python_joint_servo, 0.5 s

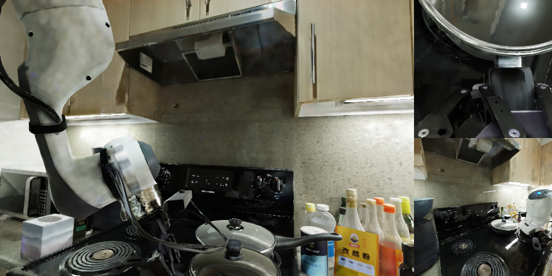R joints -6 -12 4 -161 -52 147 -67, 384 -73 62, 13 -44 -89, -94 -35 4, 39. Camera -24 -300 351, 92 38 7, 38 -93 2
arm.servo_j([-0.102, -0.202, 0.067, -2.805, -0.914, 2.573, -1.161])
arm.gripper.move(0.039)

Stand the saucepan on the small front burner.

arm.servo_j([-0.104, -0.161, 0.005, -2.782, -0.759, 2.668, -1.320])
arm.gripper.move(0.000)
